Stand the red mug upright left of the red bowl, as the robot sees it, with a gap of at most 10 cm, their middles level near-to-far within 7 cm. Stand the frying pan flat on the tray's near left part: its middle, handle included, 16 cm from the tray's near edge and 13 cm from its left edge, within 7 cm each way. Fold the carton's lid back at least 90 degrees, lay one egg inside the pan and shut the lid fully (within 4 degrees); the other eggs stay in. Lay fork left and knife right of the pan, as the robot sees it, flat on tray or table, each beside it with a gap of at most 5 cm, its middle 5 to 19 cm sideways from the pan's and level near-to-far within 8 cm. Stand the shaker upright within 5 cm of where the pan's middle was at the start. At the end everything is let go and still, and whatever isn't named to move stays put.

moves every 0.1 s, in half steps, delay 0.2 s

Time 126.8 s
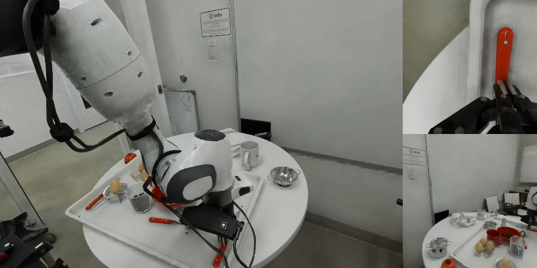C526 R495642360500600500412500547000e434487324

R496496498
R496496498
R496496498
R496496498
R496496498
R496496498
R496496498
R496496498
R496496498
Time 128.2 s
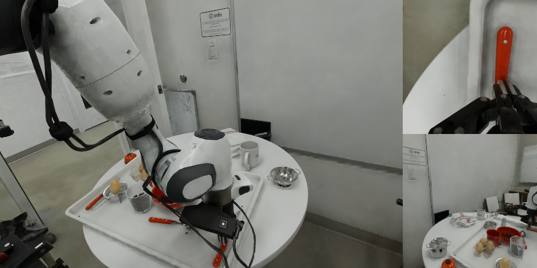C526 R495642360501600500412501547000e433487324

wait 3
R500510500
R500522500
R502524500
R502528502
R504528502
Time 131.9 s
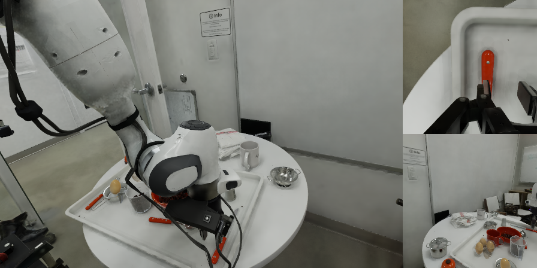C526 R486635356499600497412500548036e428478323

R504502500506494499500
R506506505506496497500
R505508509506496497500
R500500500500500500500
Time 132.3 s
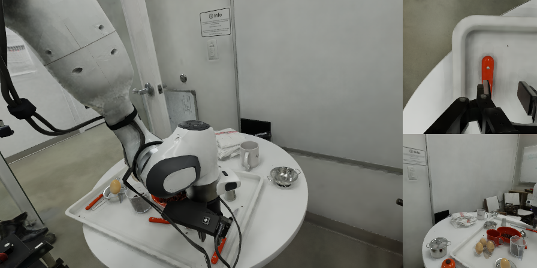C526 R486635355499600497412500548036e428478322

hold
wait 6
R518502504502496498492
R536506506506494499492
R536530506506494499494
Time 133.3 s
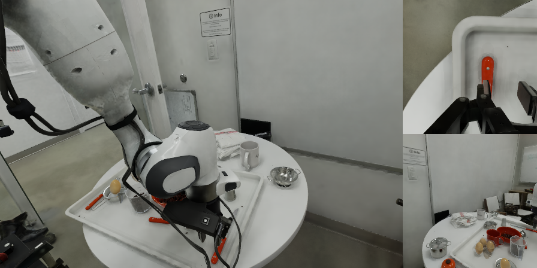C526 R486634355499600497412500548030e428478322

R530556505506494499500
R519568506504496500500
R515570512504496500500
R517560514506496499500
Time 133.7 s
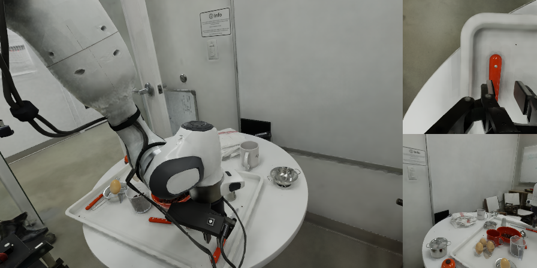C526 R488637354499600497412500547027e429480322

R521552514506496497500
R521540514507496495500
R519530514507496495500
R519524512506496497500
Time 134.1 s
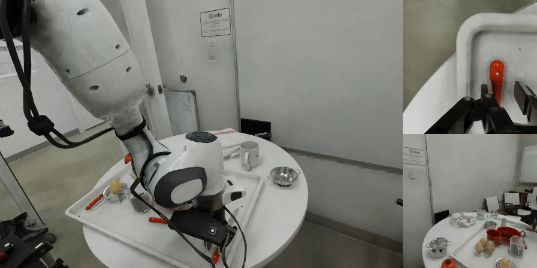C526 R488642354498600497412499547027e432484323

R517520512504496496500
R517520512504496496500
R515520510504496496500
R513520509504496496472
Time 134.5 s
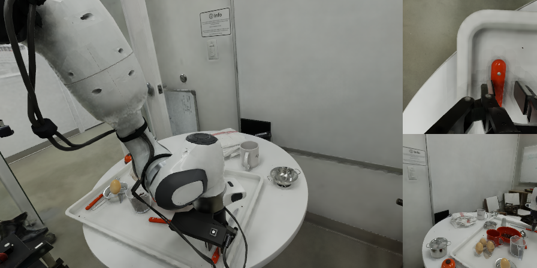C526 R489642354498600498412500547027e432485324

R507516507504498498472
R506510505504498498475
R502502502502500500484
R500502502502500500485
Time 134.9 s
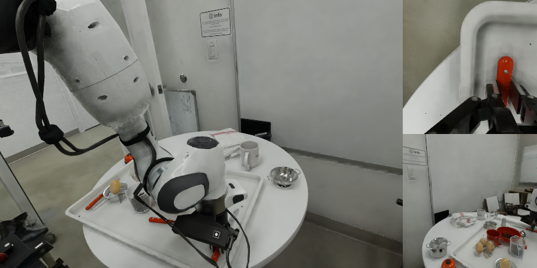C526 R490645355500600499411500545015e433487324

R498502502500500500485
hold
hold
hold
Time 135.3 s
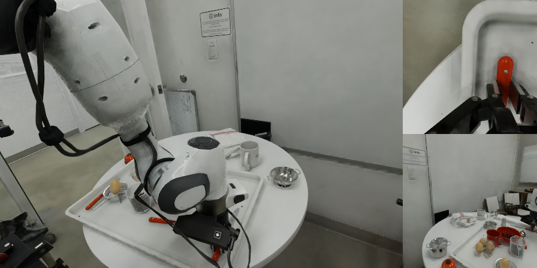C526 R491644356500600500411500545015e433486323

hold
R498478500
R498452500
R498436500
R498420498
R493428493
R483442486
R478456484497502506490
R476466483497502506490
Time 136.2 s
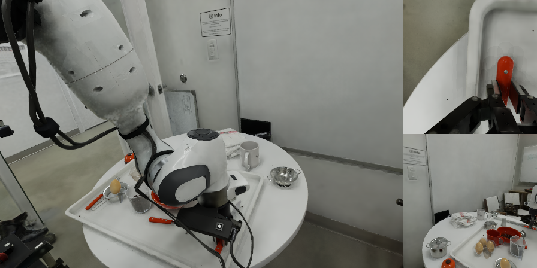C526 R493639357503600501411502545015e432484322

R478470484497502506490
R479470486497500506490
R483470488
R489474493
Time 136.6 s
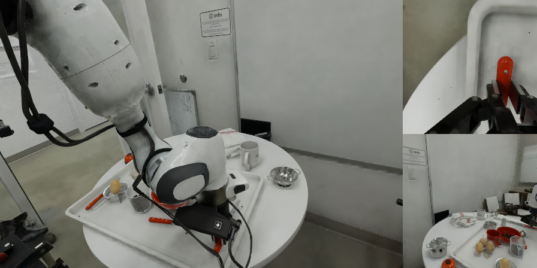C526 R491637356501600501411501545015e431481321

R494484497
R498494500
hold
R502508502
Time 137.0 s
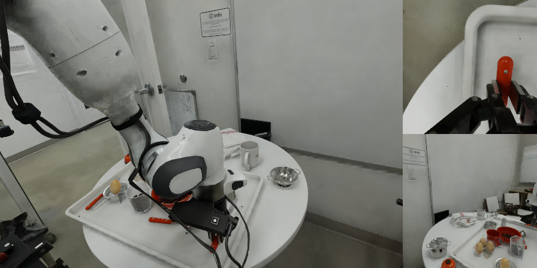C526 R490633355500600500411500545015e429479320

R504508502
R504508502
R504508502
R504508502
R504508502
R506506503
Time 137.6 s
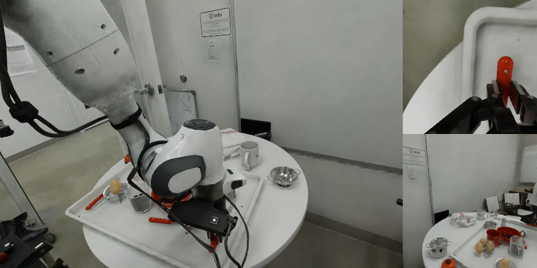C526 R490634355500600500411500545015e429478320

R506506503
R508504505
R508502505
R506502503
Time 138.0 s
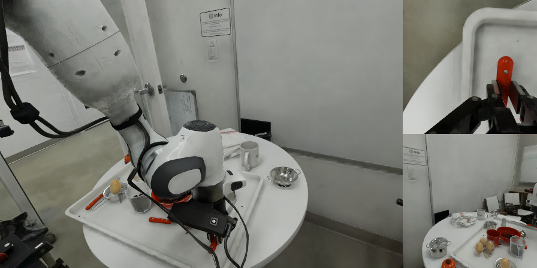C526 R490634355500600500411500545015e429479321

R504500502
hold
hold
hold
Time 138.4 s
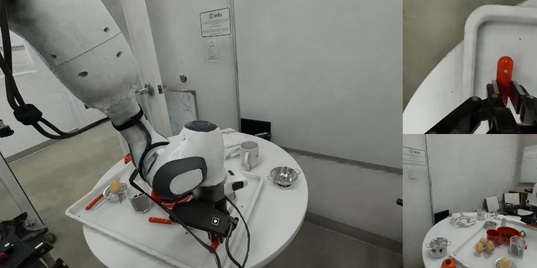C526 R490634355500600500411500545015e429479321

hold
R479488510
R458476520500502500490
R435462529
R418448532498506500490
R408438532498506498490
R404432530498508498490
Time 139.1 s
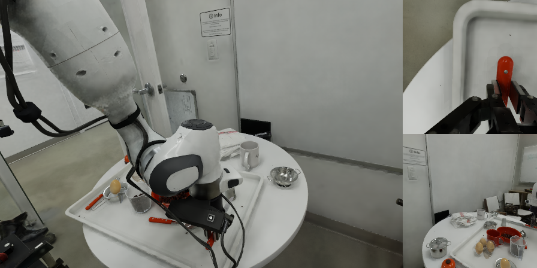C526 R484633361499600501410499544015e426476322

R403430526498508498490
R405430522498508498490
R405432520498508498490
R405432520498508498490
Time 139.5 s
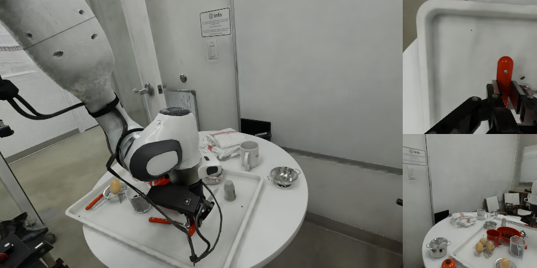C526 R473626367499600500411499545015e419470324

R405434520498508498490
R403434520498508498490
R403434520498508498490
R404434518498508498490
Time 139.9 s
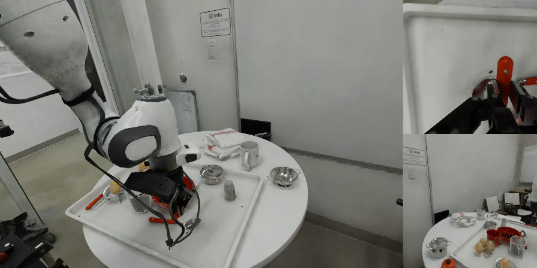C526 R460618373499600501412499547015e410463325

R404434516498508500490
R404436516498508500490
R404436514496508502490
R404436512496508502490
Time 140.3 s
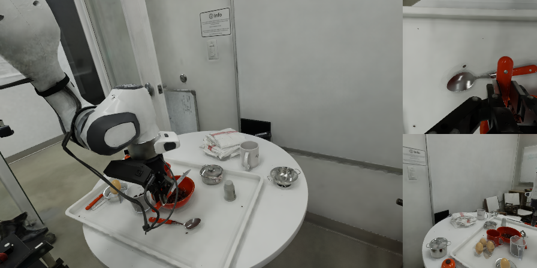C526 R450612379500600502412499548015e402458324

R404436512496510502490
R404438512496510500490
R404442512496508500490
R402448514496508500490
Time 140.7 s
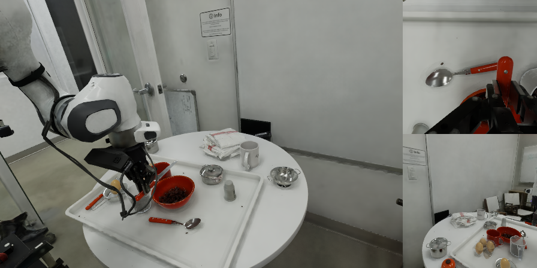C526 R437605385500600502413499550015e394454322

R402452512496508500490
R402462514494510499490
R402468514494508499490
R404474514494508499490
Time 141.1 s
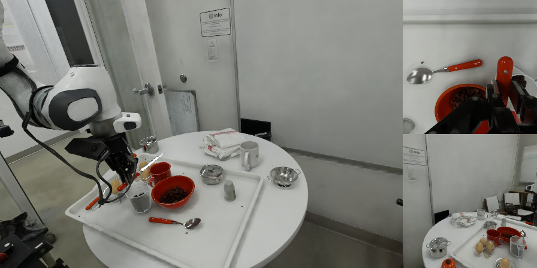C526 R424600391500600502414499551015e387451320

R406484514496508500490
R406490514496508500490
R408496514496508500490
R412508517496508500490
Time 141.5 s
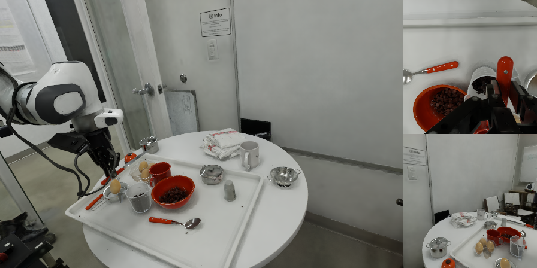C526 R408598397499600502415498552015e382450320

R416522517494508497490
R422534516494508497490
R444560512496506498490
R466580513
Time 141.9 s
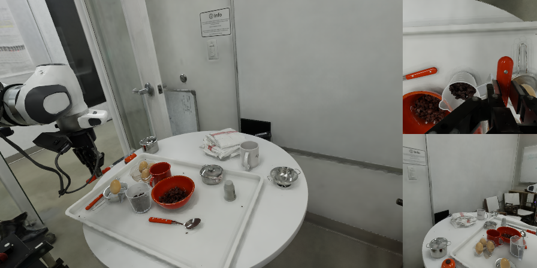C526 R395601401499600500416499554015e381452324

R483596508
R495606506
R502610504
R504610504
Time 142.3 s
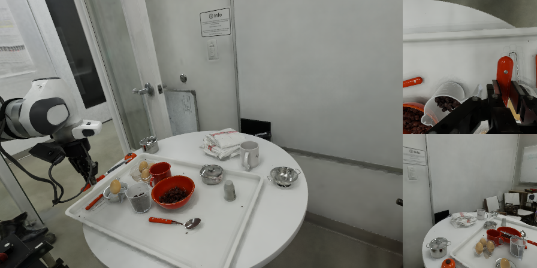C526 R392611401499600501416499554015e384456331

R504610504
R504610504
R504604504
R504578504
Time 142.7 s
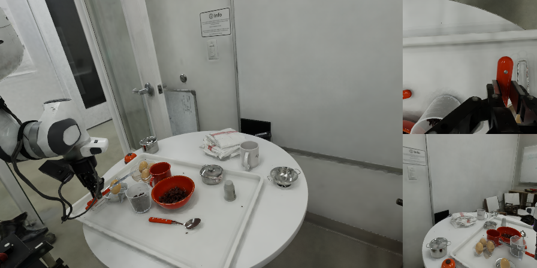C526 R392628401498600500417499555015e388466345

R504568504
R506558505
R506546503
R504538500
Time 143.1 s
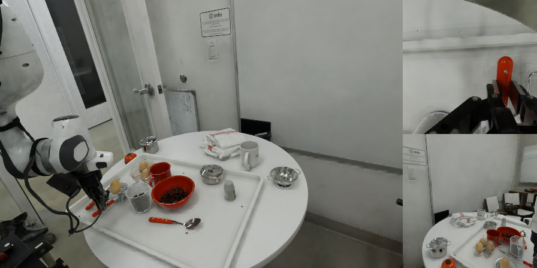C526 R391637402498600500417499555015e389473352

R504530500
R504526500
R504524498
R504518498
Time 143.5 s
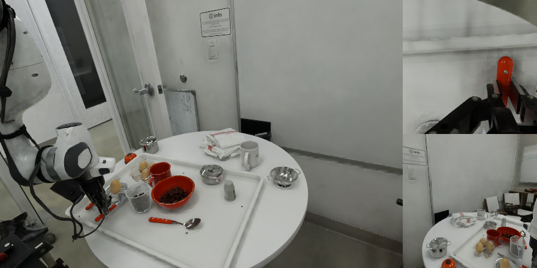C526 R391642402498600500417499555015e390477356

R504512498
R504506498
R504502496
R511502493
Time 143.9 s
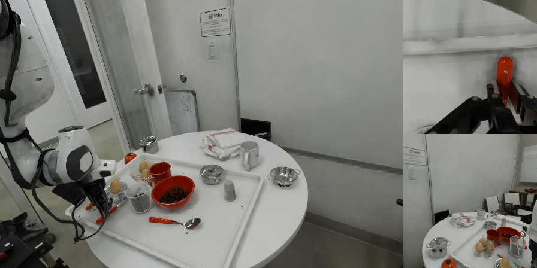C526 R392644402498600500417499555015e389479357

R513502489
R515502488
R511502489
R511500487
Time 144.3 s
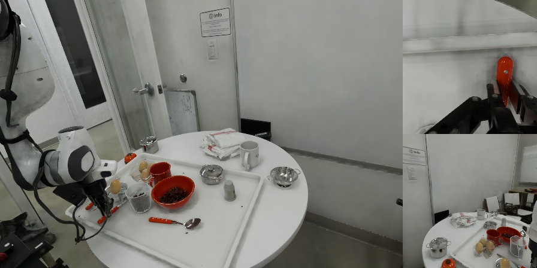C526 R393644402500600500417500555015e389479358

R512500485
R509500487
R505500487
R503498488
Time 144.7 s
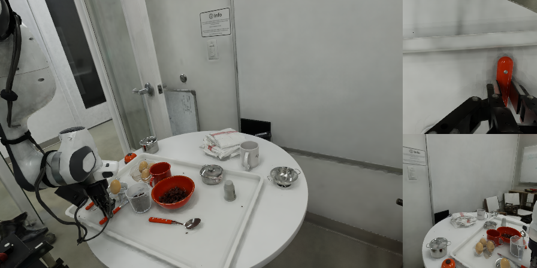C526 R395645401500600500417500556015e390479358

R501498488
R501498488
R501498488500500500522
R501498488500500500522
R501498490498500500522
